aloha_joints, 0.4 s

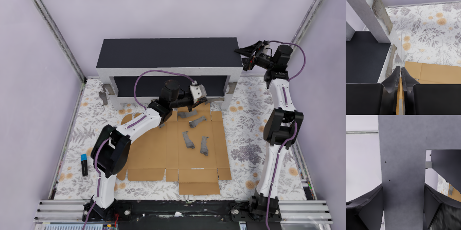R joints -12 142 130 12 -66 90, 614 -262 305, 59 81 1, 0 1 -100, 50. L joints -35 118 90 17 38 21, 429 -115 224, 28 -94 -17, -94 -23 -26, 2. Camera -113 9 977, 52 2 -85, 0 -100 -2
[-0.610, 2.064, 1.566, 0.292, 0.655, 0.366, 0.02, -0.205, 2.482, 2.277, 0.202, -1.150, 1.576, 0.58]

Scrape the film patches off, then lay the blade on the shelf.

[-0.573, 1.983, 1.567, 0.425, 0.599, 0.372, 0.00, -0.205, 2.492, 2.287, 0.184, -1.165, 1.564, 0.10]
